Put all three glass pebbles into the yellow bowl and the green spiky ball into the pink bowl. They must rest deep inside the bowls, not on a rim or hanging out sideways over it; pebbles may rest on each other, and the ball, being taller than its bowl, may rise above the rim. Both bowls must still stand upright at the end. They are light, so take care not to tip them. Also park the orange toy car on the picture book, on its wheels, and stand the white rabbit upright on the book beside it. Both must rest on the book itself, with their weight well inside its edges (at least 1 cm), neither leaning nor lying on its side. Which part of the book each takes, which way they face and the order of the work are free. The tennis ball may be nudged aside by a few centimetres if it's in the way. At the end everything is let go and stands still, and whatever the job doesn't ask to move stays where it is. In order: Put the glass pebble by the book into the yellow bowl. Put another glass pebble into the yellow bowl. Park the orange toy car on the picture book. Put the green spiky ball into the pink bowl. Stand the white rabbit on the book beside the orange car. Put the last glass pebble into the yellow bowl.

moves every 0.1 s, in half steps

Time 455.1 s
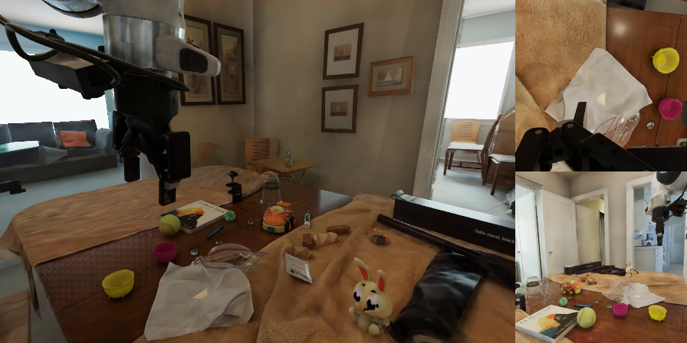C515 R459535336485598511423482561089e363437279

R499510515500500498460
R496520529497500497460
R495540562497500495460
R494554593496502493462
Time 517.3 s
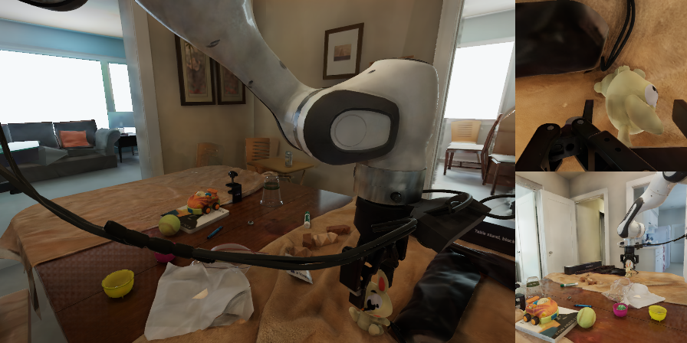C515 R545578334500600501417501444077e439458319

hold
hold
hold
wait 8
R502502500498500500460
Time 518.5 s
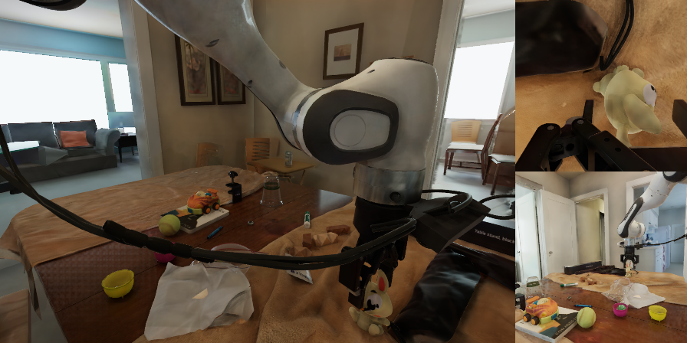C515 R545578334500600501417500444075e439458319

R502502500498500500460
R502502500498500500460
R502502502498500500460
R502502502500500502460
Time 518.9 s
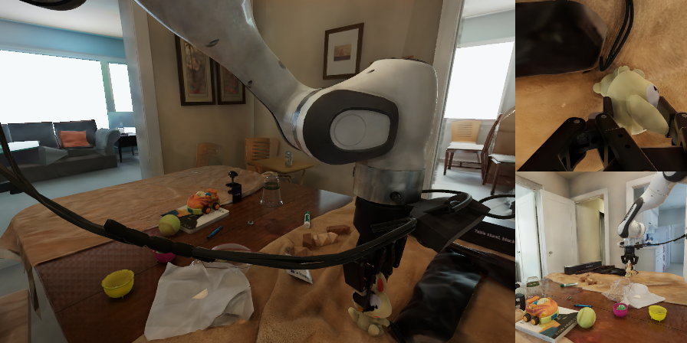C515 R545578334500600501417500444042e439458319

R502502502500500502460
R502500502500500502462
R502500502500500500462
R502500502500500500462
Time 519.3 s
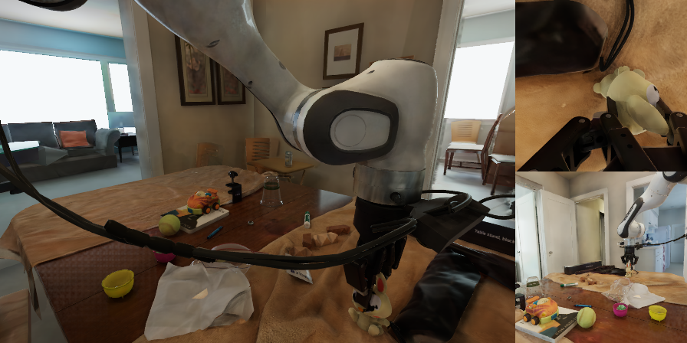C515 R545578334500600500417500444039e439458319

hold
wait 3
R500486500500502502490
R500474500500504502490
R492442508500506502490
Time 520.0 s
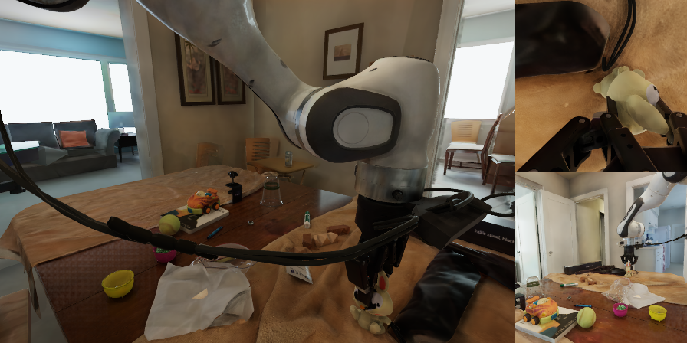C515 R545577334500600500417500444039e439458319

R483414516500508500490
R454384543500510500490
R425362570498510500490
R394368595498510500490
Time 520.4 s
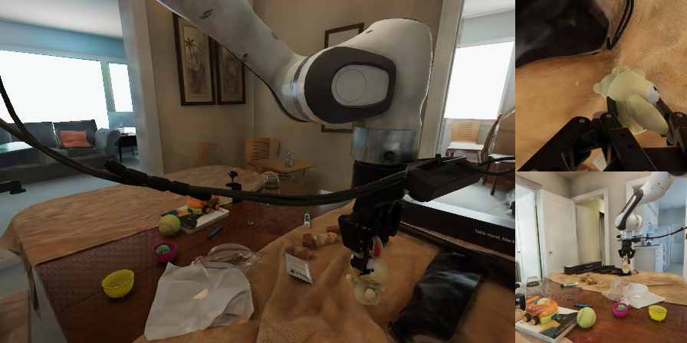C515 R543563342500600500414500448039e434453319

R369386611500510500490
R349418615500510502490
R341442613500512502490
R338462610498512502490
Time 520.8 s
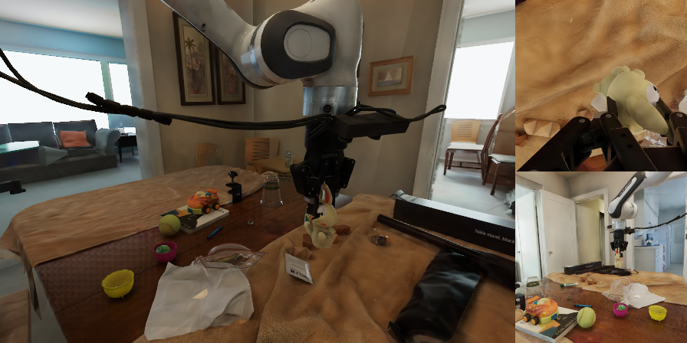C515 R527551362500600501412500453038e421445321

R338474610498512500490
R340484609500512500490
R342490609500512500490
R348496607502512498490
